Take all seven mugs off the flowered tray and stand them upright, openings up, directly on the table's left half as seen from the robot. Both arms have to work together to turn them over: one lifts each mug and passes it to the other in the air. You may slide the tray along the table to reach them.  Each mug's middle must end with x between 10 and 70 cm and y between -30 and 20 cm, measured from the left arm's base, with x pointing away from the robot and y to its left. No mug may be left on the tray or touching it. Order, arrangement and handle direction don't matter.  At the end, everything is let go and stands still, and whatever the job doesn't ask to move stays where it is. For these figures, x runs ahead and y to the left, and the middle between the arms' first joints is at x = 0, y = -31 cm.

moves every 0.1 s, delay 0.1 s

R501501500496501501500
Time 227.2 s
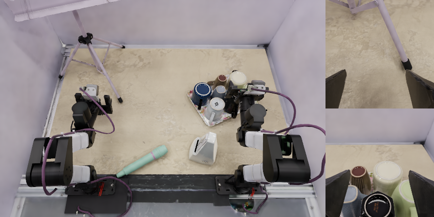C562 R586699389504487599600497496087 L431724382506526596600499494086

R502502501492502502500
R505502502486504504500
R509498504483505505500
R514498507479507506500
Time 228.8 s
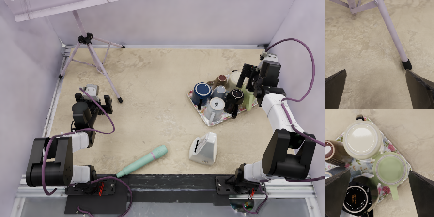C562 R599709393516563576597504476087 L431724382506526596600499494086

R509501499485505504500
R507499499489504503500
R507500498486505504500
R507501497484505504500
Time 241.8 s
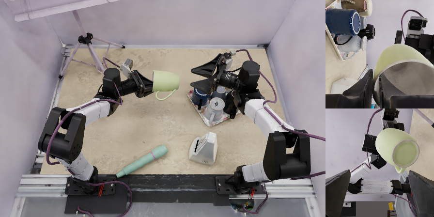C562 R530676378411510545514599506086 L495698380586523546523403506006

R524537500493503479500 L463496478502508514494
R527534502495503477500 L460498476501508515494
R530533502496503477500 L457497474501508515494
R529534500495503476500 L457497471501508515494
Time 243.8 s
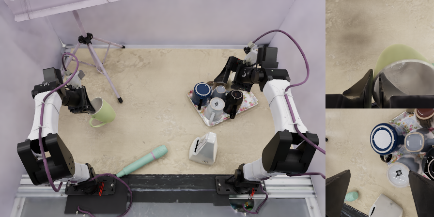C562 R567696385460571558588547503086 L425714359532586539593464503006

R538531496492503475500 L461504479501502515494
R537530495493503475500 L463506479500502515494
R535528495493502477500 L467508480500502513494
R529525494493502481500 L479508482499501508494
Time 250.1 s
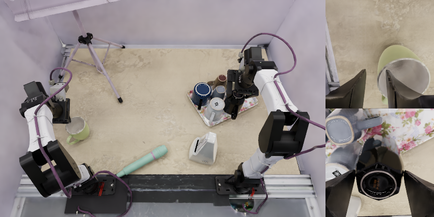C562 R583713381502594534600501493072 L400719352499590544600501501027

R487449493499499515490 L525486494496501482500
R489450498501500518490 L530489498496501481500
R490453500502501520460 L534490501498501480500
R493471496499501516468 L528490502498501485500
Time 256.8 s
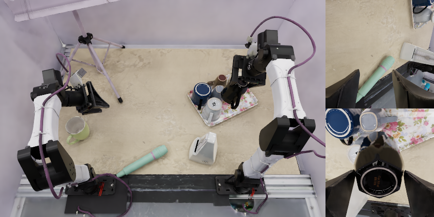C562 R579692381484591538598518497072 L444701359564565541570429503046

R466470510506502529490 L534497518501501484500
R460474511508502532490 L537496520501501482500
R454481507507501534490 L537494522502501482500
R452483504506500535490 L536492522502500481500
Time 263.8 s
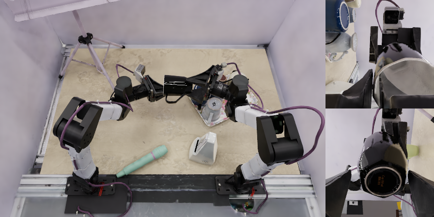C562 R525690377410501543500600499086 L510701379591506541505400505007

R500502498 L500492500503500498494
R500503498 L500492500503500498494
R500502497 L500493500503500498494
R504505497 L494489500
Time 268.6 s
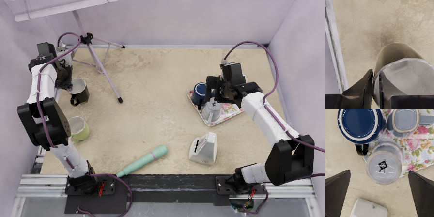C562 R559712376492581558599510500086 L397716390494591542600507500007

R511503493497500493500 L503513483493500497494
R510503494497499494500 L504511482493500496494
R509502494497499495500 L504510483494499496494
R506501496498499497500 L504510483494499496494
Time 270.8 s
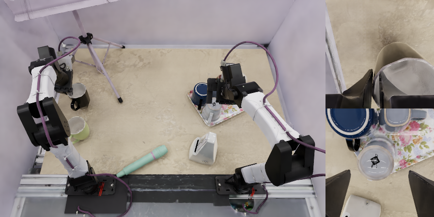C562 R562712374496583555600504501086 L398719385497593536600503500007

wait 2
R497506501498501499500 L501504501503501500494
R495513501496501499500 L501509501505501499494
R493520502493501498500 L501514501507501498494
R492528502491500498500 L502517501507500498494
R492532502489500497500 L502513503507501499494
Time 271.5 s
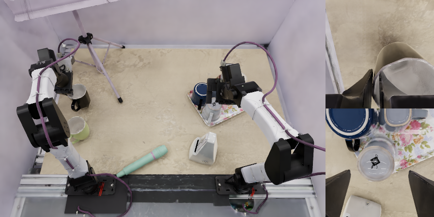C562 R561715374497585552600504500086 L398723384499592538600501500007

R494532500489500497500 L502510506507501499494
R496528500491500497500 L501506506506501499494
R496524500492500497500 L501506505504501500494
R496518500494500498500 L501507503
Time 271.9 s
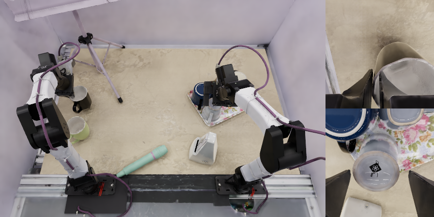C562 R561723374498590544600502500086 L398725385500591541600500500007

R497515500495500498500 L502508501
R497511500497500498460 L502509500501501500522
R497508500497500498460 L502508499501501500522
R497507500498500498460 L502507500501501500519
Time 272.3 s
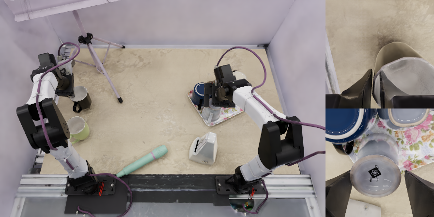C562 R561725374499591542600502500065 L398725386500590543600500500026

R498507499497500498460 L502507498
R498507499497500498460 L502509496
R498507499497500498460 L502510496
R498507498497500498490 L502509496
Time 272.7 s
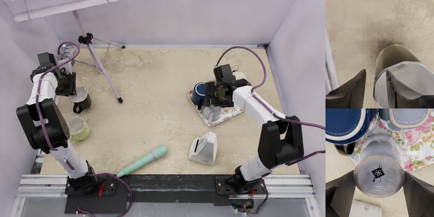C562 R560725375499591542600501500065 L398725387500590544600500500027

R503503485493501497490 L501501496
R507500473488501496490 L501491498
R506482471487500496490 L501473499500500499500
R505464471488500497490 L501456499500500497500
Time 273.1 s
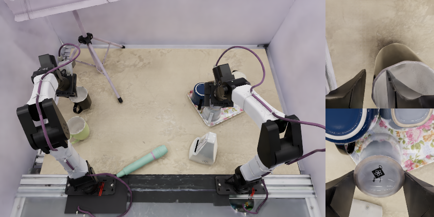C562 R561725372500593538600500500065 L398726386500590543600500500027

R498451481494499501490 L505454499500500493500
R492448488498498505490 L509461497499500488500
R488451490500497509490 L515476490496500484500
R489462489500497508490 L515489488494501485500
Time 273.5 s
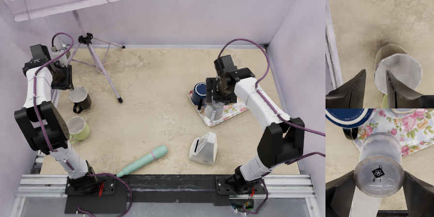C562 R560713372500594535600500500065 L398713388504588548600496500027

R489459491501498514490 L527494489494501481500
R491455494503499520490 L539498491494501477500
R493460495503499518490 L535500493494501480500
R493466497504500520490 L541498494495501480500
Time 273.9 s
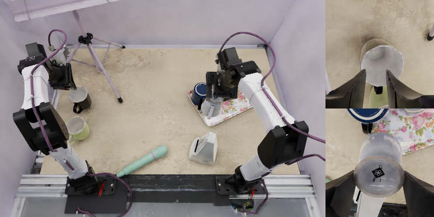C562 R557702372487592536599514501065 L405709386519587546598478500027

R489473496504499521490 L546497495496501479500
R486479496503499521490 L547496495496501479500
R483478499504499523490 L554496492496502477500
R481478502505500525490 L556494491496502477500
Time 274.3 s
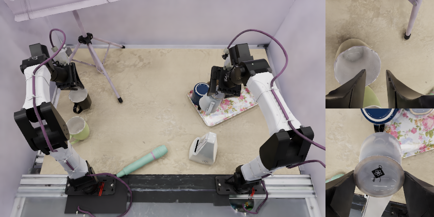C562 R556698372475589537596526500065 L414709386531584545594465501027

R481479503505499524490 L552492492497502478500
R480480502505499525490 L553490495498502478500
R479480501504499526490 L553489497499501477500
R479480500504498525490 L550491497499501479500
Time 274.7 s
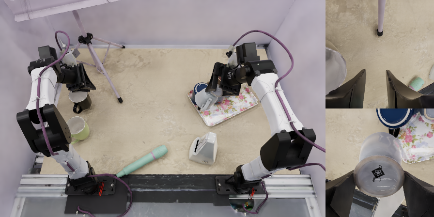C562 R553696374459582539589545498065 L429707384549576543584446501027

R479478501505498526490 L552489497499501478500
R478476501506498527490 L552488498500501478500
R479476500506498526490 L548488499500501479500
R479474500506497526490 L550488499500502478500
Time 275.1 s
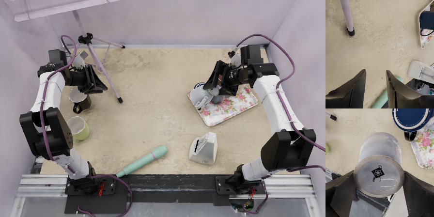C562 R549694376446574541580560497065 L443706382562566542572431502027

R479471501506497527490 L550486500501501477500
R480472500506497526490 L547487500500501479500
R480471500506497527490 L549486500501502478500
R480469499507496528490 L549483502501502477500
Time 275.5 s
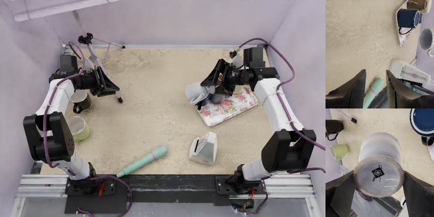C562 R546693377435563543568573496065 L456704381573554542559419503027

R481468499508496527490 L546485501501501479500
R482465499508496527490 L547484501501501478519
R482463499509495528490 L548481503502501478519
R484463497509495526490 L544481503503501479513
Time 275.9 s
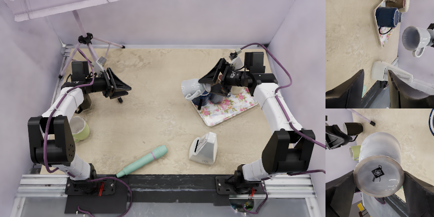C562 R542690379425549545552585495065 L469703380582540542542409505045

R484462496510494527490 L545480503503501479500
R484460494510494527490 L546480503503501478500
R486460493511494525490 L543481503503501480500
R487460490511493525490 L544484504503500479500
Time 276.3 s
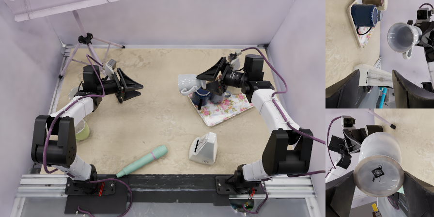C562 R539688381419534547536593496065 L481699379588526541526404504046

R488460488511493524490 L540488506501499480500
R489463486511493522490 L537491507501498481500
R491466485511493517490 L526492509501497486500
R492476484508493514490 L521491509502496486500
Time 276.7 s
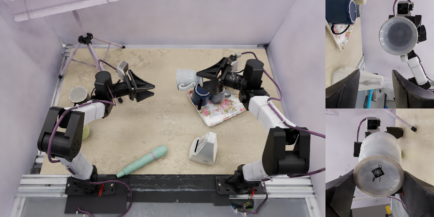C562 R536683382414514549516599499065 L494697377592508538507400504046

R492486483506493512490 L517492508501495486500
R492496483503493510490 L518497507500496487500
R493500485501493509490 L518500505499497488500
R494500488501494507490 L513499506500497490500
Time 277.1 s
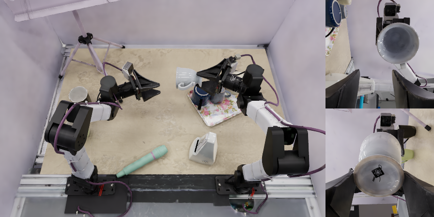C562 R535682379412506547506600500065 L499695378592497538496400503046

R495501490501495505490 L509499506500496492500
R496502490501496504490 L507500506500496494500
R496503490501496503490 L508502506500496494500
R496506490500496503490 L509505506499497495500
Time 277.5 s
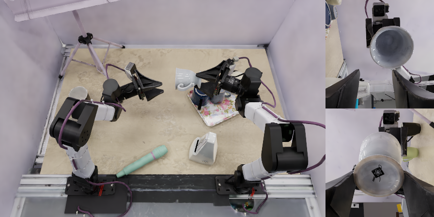C562 R534683379411503546502600498065 L501692378592490538489401501046

R496506491500496503490 L508508506498497496500
R496504491501496502490 L505507506498497497500
R497501491502496501490 L504505506499496498500
R497498491502496501490 L503507507499496499500
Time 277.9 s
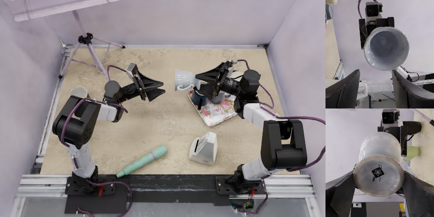C562 R534685379411503546501600496065 L502692378592488538486401502046

R497498491503497501490 L504508507499497499500
R497498491502497501490 L503508505
R498498491503497501490 L502505504
R498498492502497501490 L501500502
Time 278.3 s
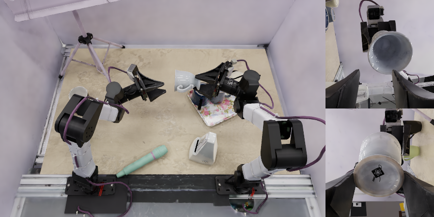C562 R533685378411502545501600496065 L502695379591488541486401503046

R499497494 L500497501
R499497497
R500498498
hold
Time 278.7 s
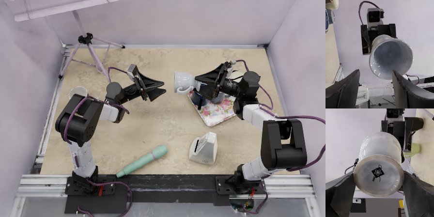C562 R533685377410501543500600498065 L502694379590488541485401502046

hold
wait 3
L508500500
L516500500
L525500501
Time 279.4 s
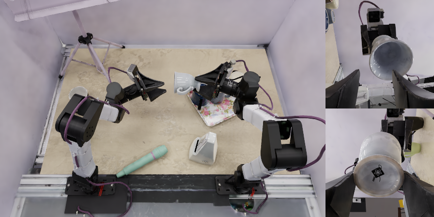C562 R533685377409501542500600498065 L504694379591487540485401503046

L530500502
L530502505
L530504507499496502500
L526506508498496502500
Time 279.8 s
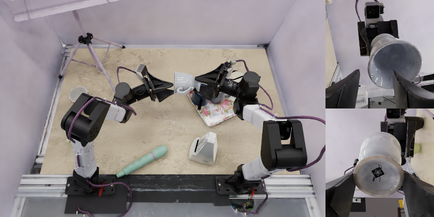C562 R533685376409501542500600498065 L514693377591485538484401501046

L523506508498496502500
L515506508498496502500
L510506508499496503500
L505505507499497503460
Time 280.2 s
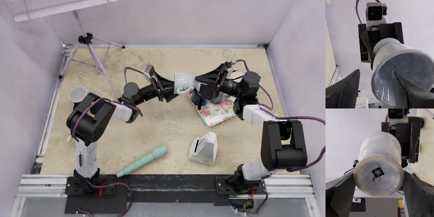C562 R533685376409501542500600498065 L520694378591486539484401502046

L503504507500497502460
L502504506500498502467
L502503505500498502493
L502503505500498502493
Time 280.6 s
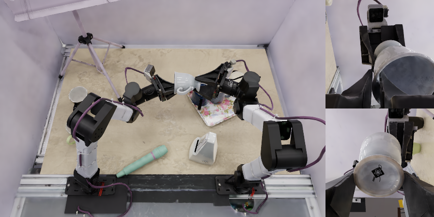C562 R533685376409501542500600498065 L520694378591487540485401503007

L502503505500498502493
R500500500500500500522 L501503505
R500500500500500500522 L501503504
R499500500500500500521 L500503503
L499496501
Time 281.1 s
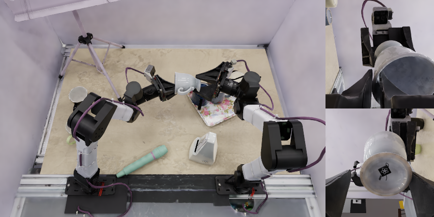C562 R533684377410501543500600498086 L521696379591490541487401503007

L499495500
L499495500
L499495500
R503498499 L493494500
R507495499 L487492500
R513492500498501496500 L473490498501500503493
R519490500497503492500 L460488495501501507493
R517489501498503492500 L460488495501501507493
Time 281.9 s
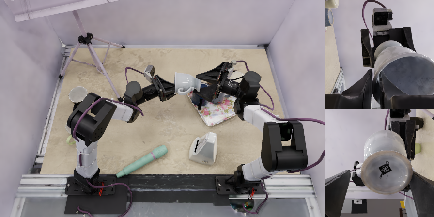C562 R534684376410503544501600495086 L519696380590491542489401503007

R516494505498506487500 L459492488501502512493
R513511507492508483500 L466498477501505517493
R515524511488510480500 L463507466500507522493
R519530513487513478500 L460509462500508523493
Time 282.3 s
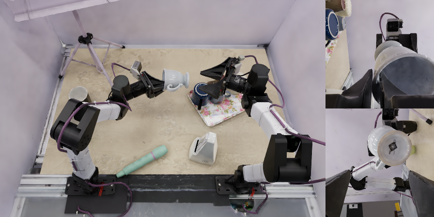C562 R538679377413511548511599495086 L507694381589503546502400503007

R518529511489511481500 L466512468500507518493
R519530510489511480487 L466520466497507518493
R520528511490511480487 L466526463496507519493
R520523511492510481491 L469523464495507516493
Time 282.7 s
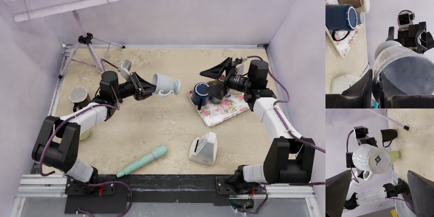C562 R542686380422532554528595483074 L495696374586523546525403502007

R521524511491510481500 L466517463497507516493
R522528512490511480500 L466516462497508516493
R520527511490510482500 L470515464497508514493
R521529513490510481500 L468513464497508514493
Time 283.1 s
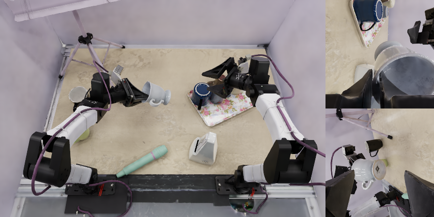C562 R547689382434546559540588475074 L484702368579540546543410503007

R521531512489510480500 L468511464498508515493
R518527511490509481500 L472506468498507513493
R518527510490509480500 L470503470499506513493
R520528510489509480500 L468503470500506514493
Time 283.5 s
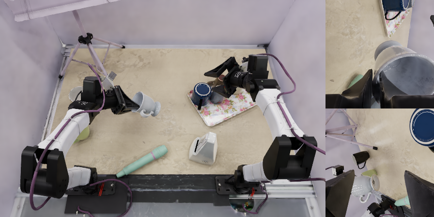C562 R551694385447560561550579465074 L474706360572554543559419504007

R519526509490508482500 L471503473499505512493
R520527510489509481500 L469505471499504513493
R521528509489510479500 L469506470499504514493
R519524508490508481500 L473504473499504512493
